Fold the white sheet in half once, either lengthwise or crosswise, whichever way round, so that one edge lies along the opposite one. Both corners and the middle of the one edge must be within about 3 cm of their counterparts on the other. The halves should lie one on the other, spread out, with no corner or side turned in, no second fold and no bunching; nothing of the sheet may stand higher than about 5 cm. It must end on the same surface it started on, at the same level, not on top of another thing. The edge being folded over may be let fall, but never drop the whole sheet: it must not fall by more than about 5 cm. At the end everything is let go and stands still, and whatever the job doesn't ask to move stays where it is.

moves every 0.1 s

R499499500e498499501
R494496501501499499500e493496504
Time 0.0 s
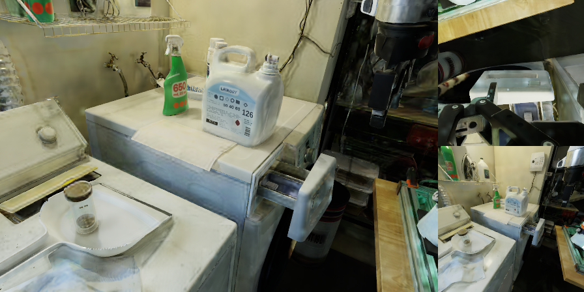C529 R580550365516599507434515426087e689476351

R488492502502497499500e485491509
R478487504503495498500e474485516
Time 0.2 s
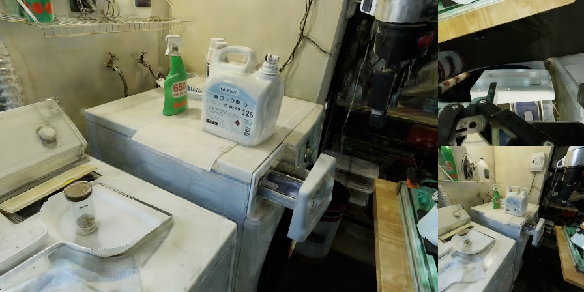C529 R580549366516598508435516426087e688476351

R466482505503493497500e461479523
R455480507504492496500e446474529
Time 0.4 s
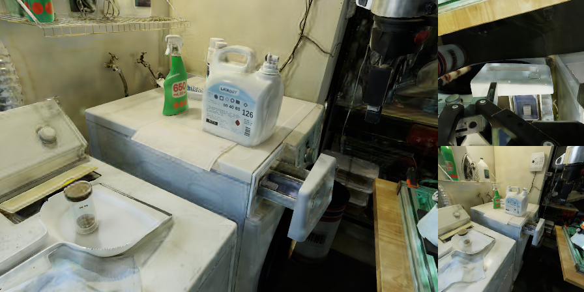C529 R576547366515598511438519424087e685474353

R444480511504491494500e432473534
R433482514505491493500e419474536
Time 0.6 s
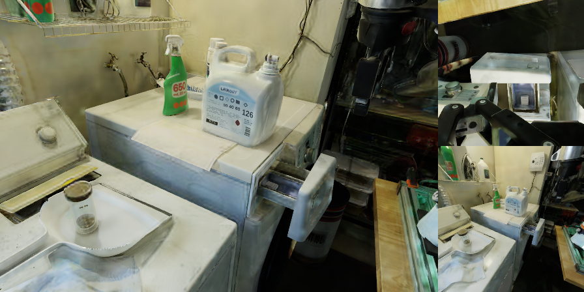C529 R572545368515598514441521422087e681472356

R423486516507492493500e407478537
R415492519508492493500e397485536
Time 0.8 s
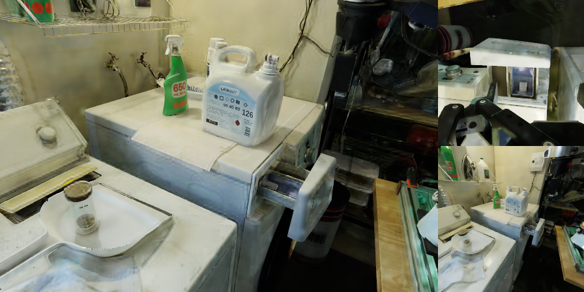C529 R560542372516597520447526419087e668468362

R408499521510493492500e390494533
R403507523511494492500e384505527
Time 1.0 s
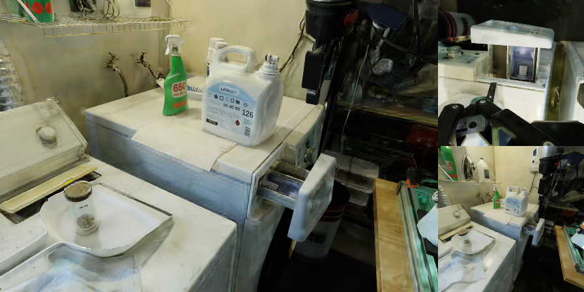C529 R548542375517595526452531418087e655466367

R400516524513496493500e381517520
R398524525515497493500e380529512
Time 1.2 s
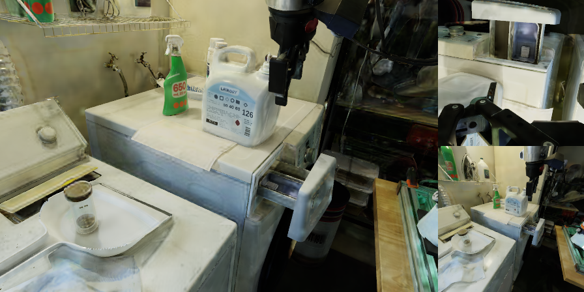C529 R534544380518593533456538419087e640468370

R399532525518497494500e383541505
R401538524519498495500e388552499
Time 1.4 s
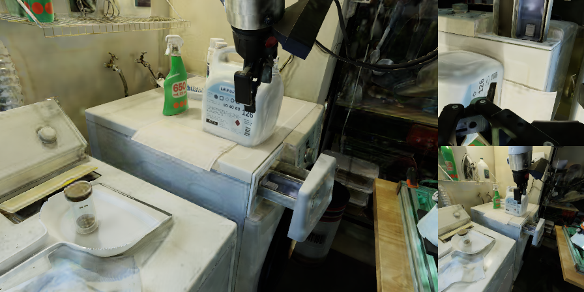C529 R524548383519590539458544420087e629470371

R405544522520498496500e395561492
R411547520521498497500e404569486
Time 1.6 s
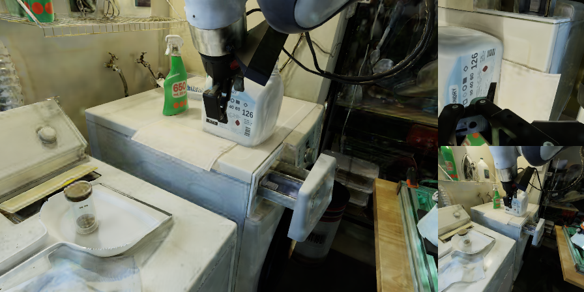C529 R508557388519584551462554425087e611479371

R419548518522498498500e414575482
R427546514522499499500e425578478
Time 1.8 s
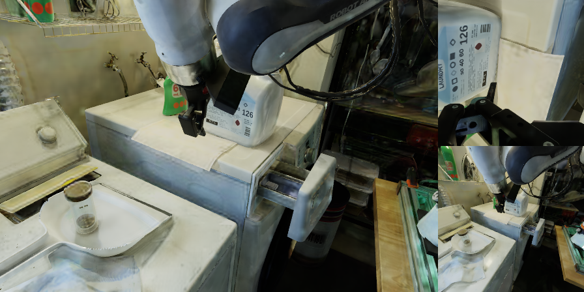C529 R497565391519578560465562430087e600488370

R436543511522499500500e436579476
R444538508521499501500e447578476
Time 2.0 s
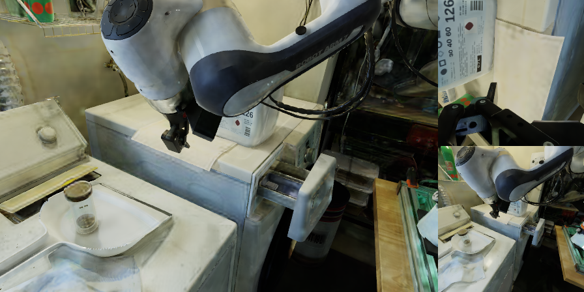C529 R489573393518571568467570436087e591498367

R452533506520498502500e457574477
R460527504518498502500e467567479
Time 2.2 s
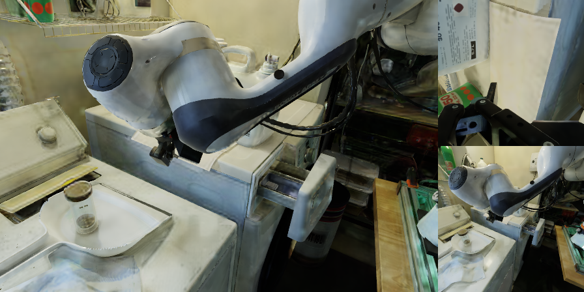C529 R483578394516566574468574441087e586505365

R468521503515499502500e475559481
R476513502512500503500e482549484
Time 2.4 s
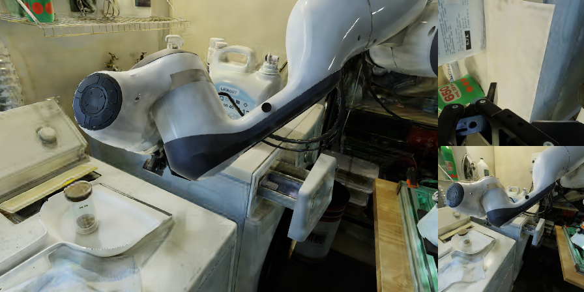C529 R478584394514559580470579447087e582514362

R482505501509501503500e488536488
R489497501506501502500e492524493
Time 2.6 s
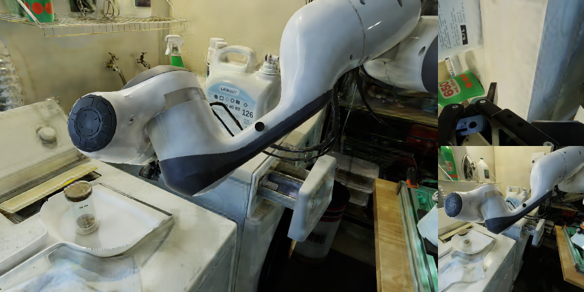C529 R476586394513556582469581450087e580519361

R493493501504502502500
R496491502503502501500
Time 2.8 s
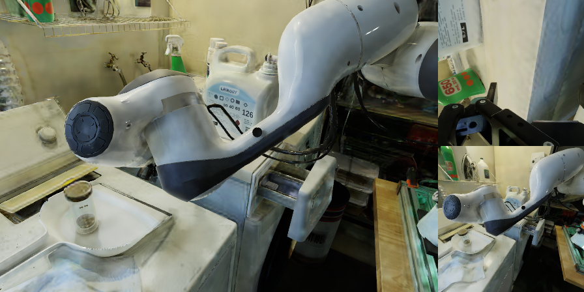C529 R475586394513555582469581451087e580521360

R497492502
R498493501
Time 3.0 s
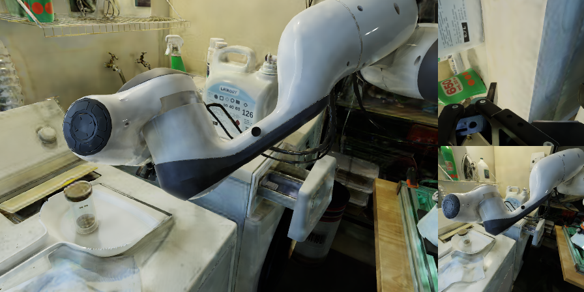C529 R475586394513555583468581451087e580521360

R498495501
R499496500
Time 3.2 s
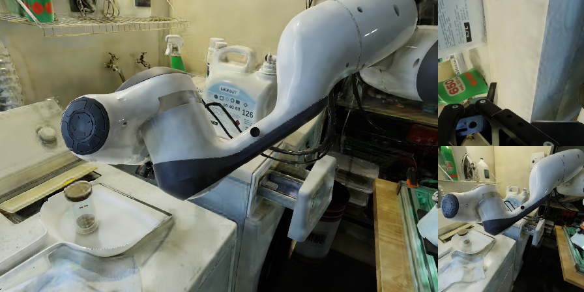C529 R475585395514554583467582452087e579522360

R499498500
hold
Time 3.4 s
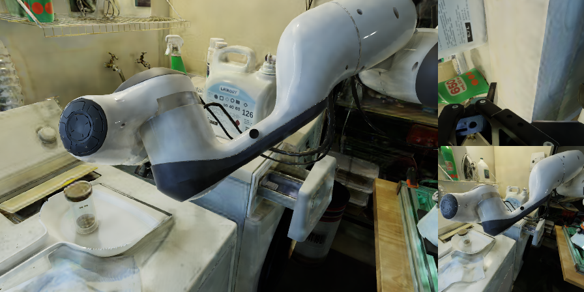C529 R475585394514553583467582453087e579523360

hold
hold
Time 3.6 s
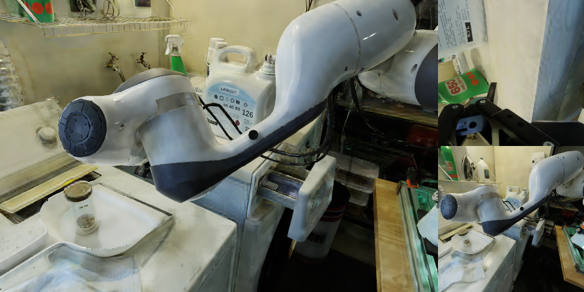C529 R475585394514553583467582453087e579523359

hold
hold
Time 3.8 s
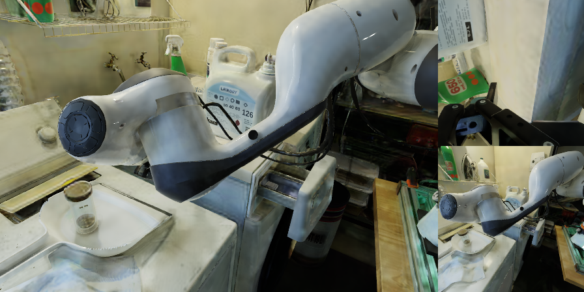C529 R474585394514553583468582453087e579523359

hold
hold
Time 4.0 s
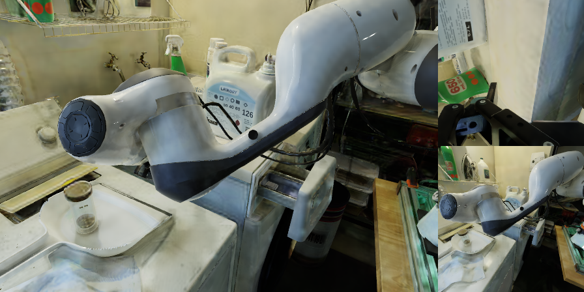C529 R474585394514553583468582453087e579523359

R499506514504498497474
R497513527508497494474
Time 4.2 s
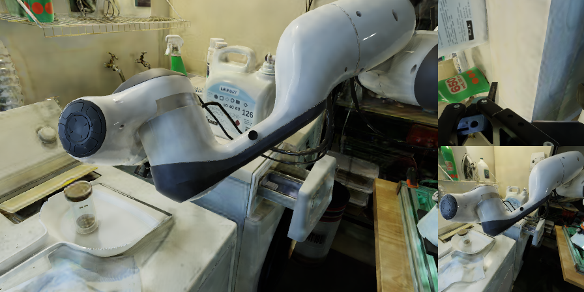C529 R474584396514552584469583454081e579524360

R497516530509498494476
R501523534509499494486
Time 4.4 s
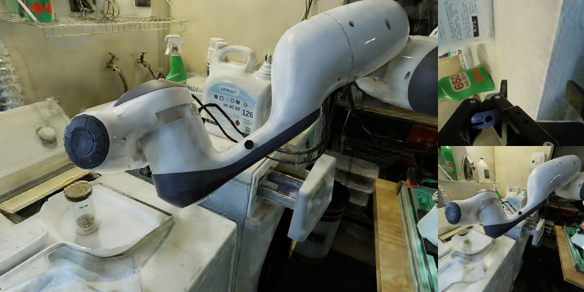C529 R475587401515547587473587458064e578526360

R502523532508499495495
R502519527507499496500
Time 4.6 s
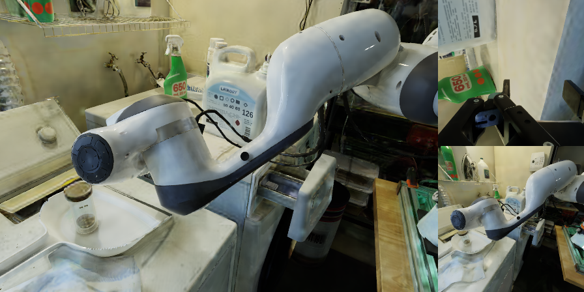C529 R475590405517542589476589462061e577529361

R502515524504499498500
R502511521
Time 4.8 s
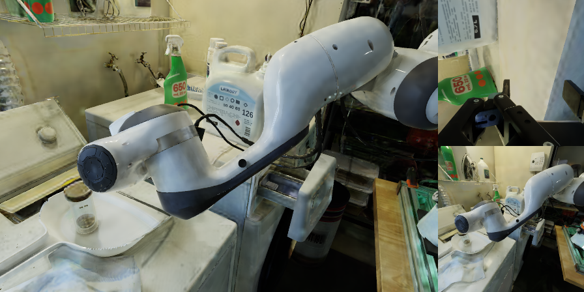C529 R476592408518540590477591465061e577530362

R502509518
R501507515
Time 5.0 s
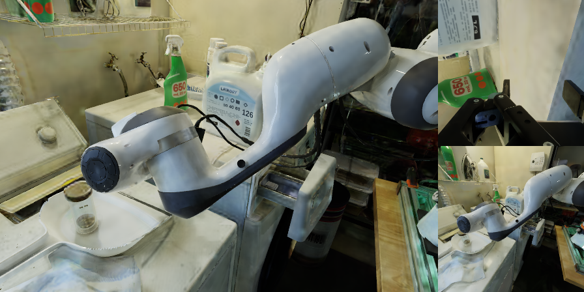C529 R477593411519539590478591465061e577531362

R502506513
R503505511
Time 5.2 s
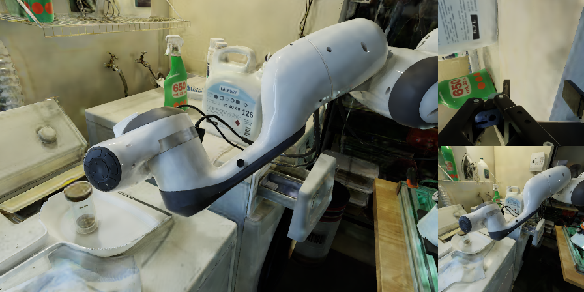C529 R477594412519539590478591465061e576531363

R503504509
R502501505499498502478
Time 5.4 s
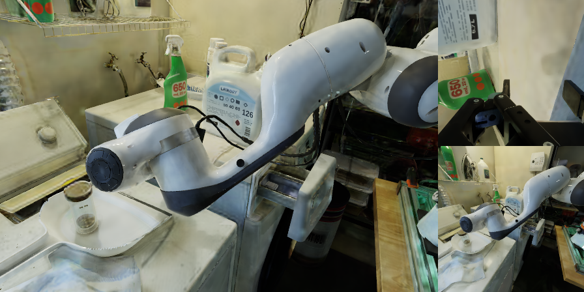C529 R477595413519539590479591465060e576530364

R501498502499498502478
R500495500499498502460
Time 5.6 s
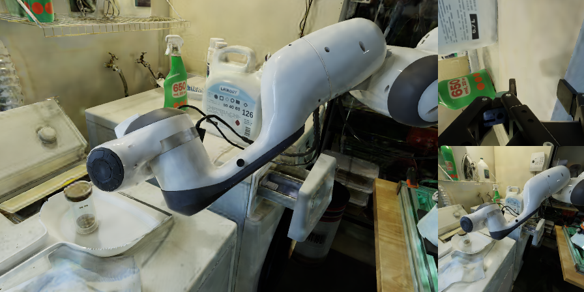C529 R477595414519538590479591466045e576530364

R500493498499498502465
R500495498499498502460
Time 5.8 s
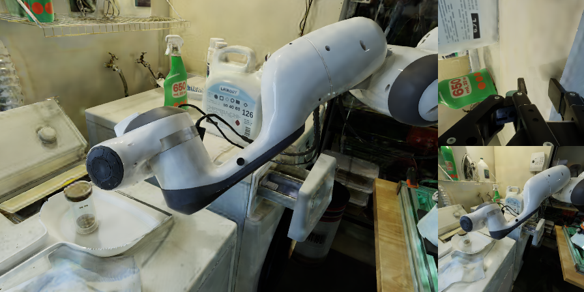C529 R477594414518539590478591466026e577530364

R500496499499498502468
R501498499499499501478
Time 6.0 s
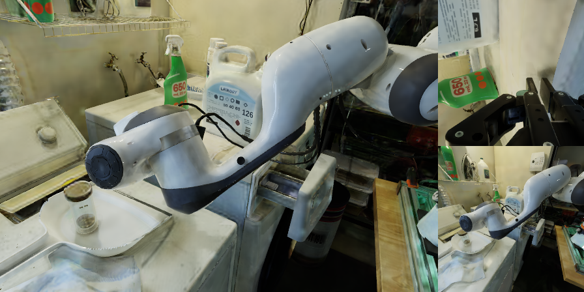C529 R476593413518539590478591465013e577530363

R501499500499499501487
R502499500499499501491
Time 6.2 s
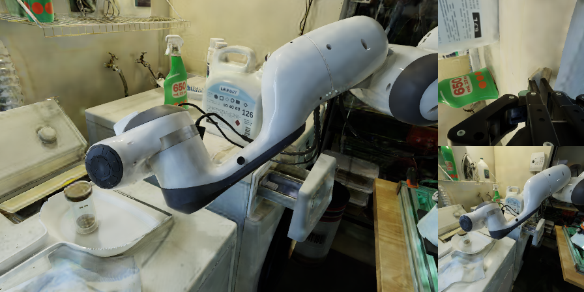C529 R476593413518539590478591465009e577529363

R502499500499499501491
R502500500499499501491
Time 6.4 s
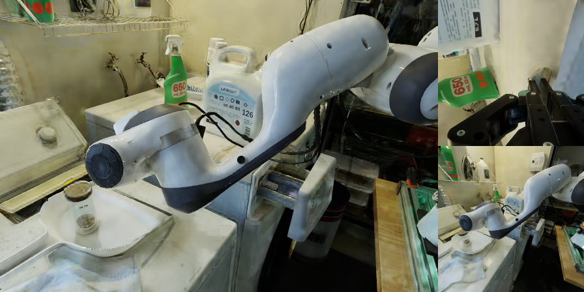C529 R476593413518539590478591465009e577529364

R502501500
R502502501
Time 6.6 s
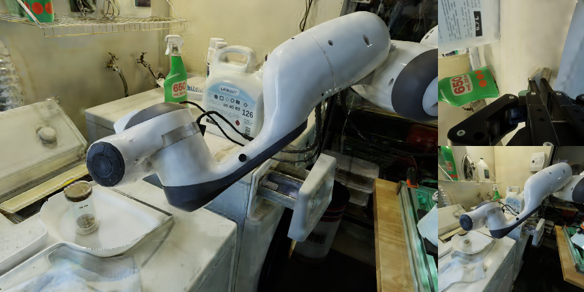C529 R476593413517539590478591465009e577528364

R502502501
R502502501
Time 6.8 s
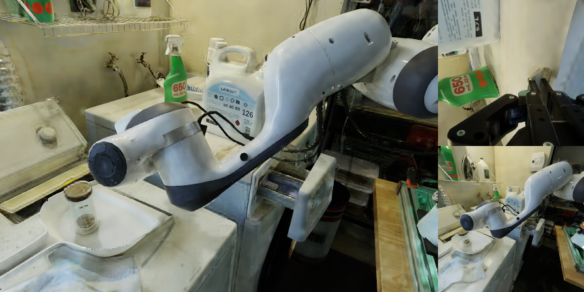C529 R477593413517539590478591465009e577527364

R501502501
hold
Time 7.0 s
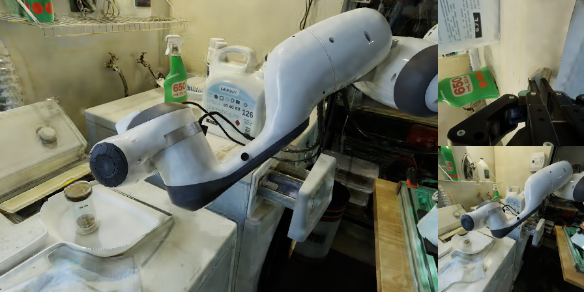C529 R477593413517539591478591465009e577526364

hold
hold
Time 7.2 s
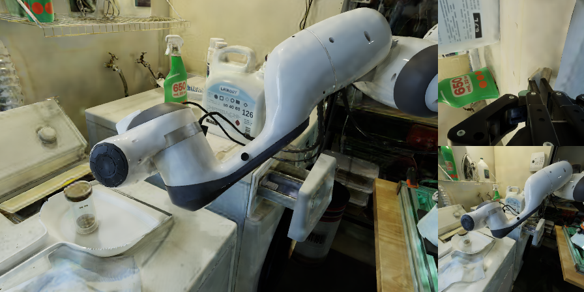C529 R477593413517539591478591465009e577526364

hold
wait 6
R498493499493500505491
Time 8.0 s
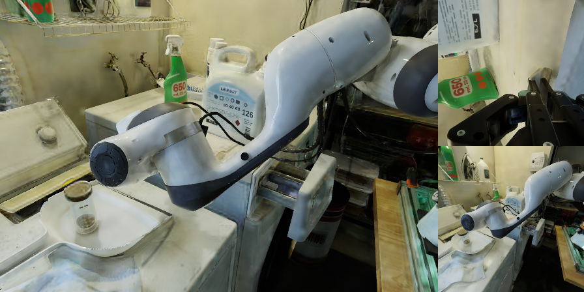C529 R477593413517539590478591465009e577526364

R498486498486500509491
R500477499480501513491
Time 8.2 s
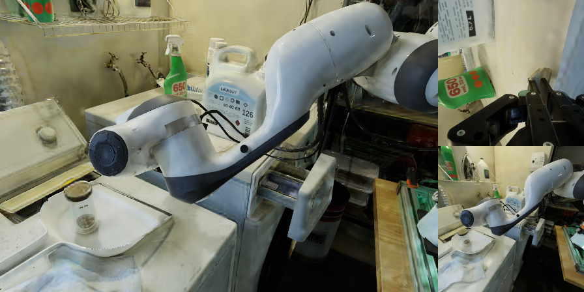C529 R475592413514546587472587458009e578523365

R505471500477501514491
R510470502476501514491
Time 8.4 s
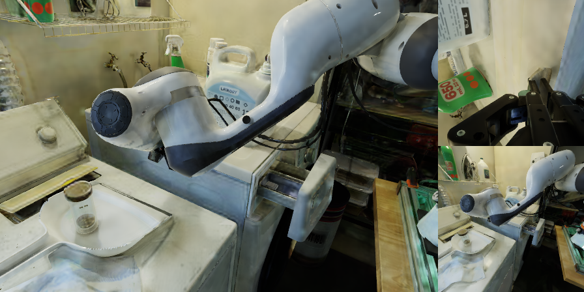C529 R474588414511558581465578449009e581515369

R514473502476500514491
R518479504476500514491
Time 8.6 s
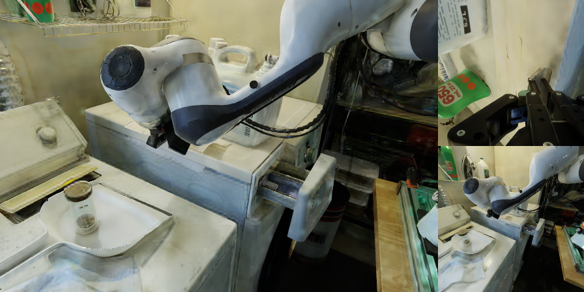C529 R473583415506568573458568440009e585507374

R521483505477500514491
R524487507477500513491
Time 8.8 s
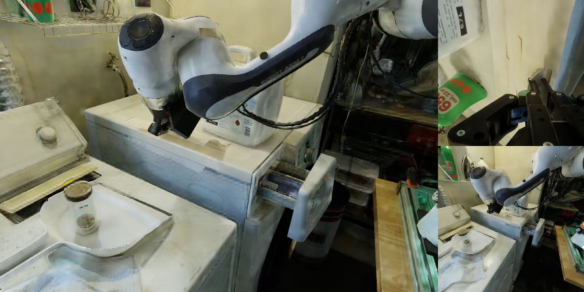C529 R474580417500577564453556432009e590499378

R525489508477500513491
R527492510477500513491
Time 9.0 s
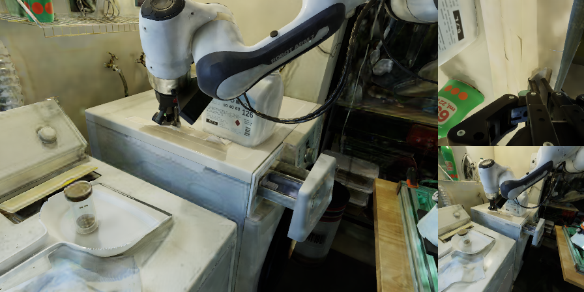C529 R475578418495582557449547428009e594494381

R528494512478500513491
R529499514481499511491
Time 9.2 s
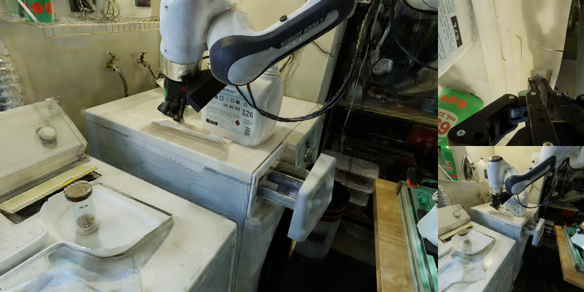C529 R478576422487589544443530423009e602488386

R529503514484498509491
R527508511488497506491
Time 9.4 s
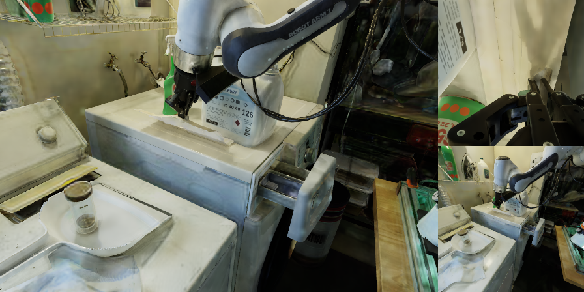C529 R480576425481591537441519422009e606484388

R524511508492496503491
R520515505497496500491
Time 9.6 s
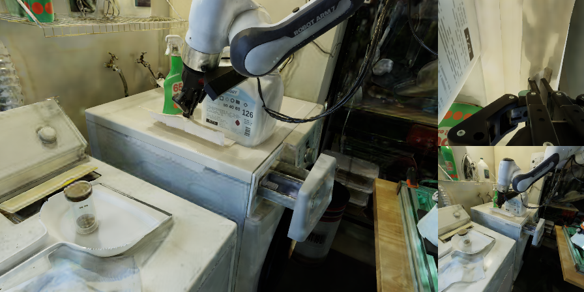C529 R483577428479592533440514421009e609482390

R517518502501495497491
R513522500506495493491
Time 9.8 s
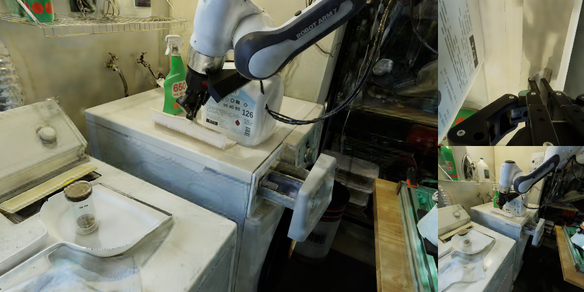C529 R485580428479592532440514421009e610482390

R510523500511495491491
R507523501515496489491
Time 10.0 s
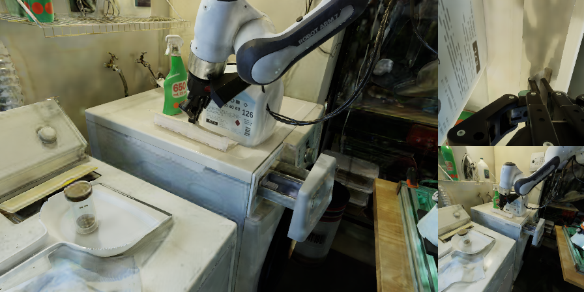C529 R487582429481591536443520420009e610482390

R505523502517498487491
R502520502516499488491
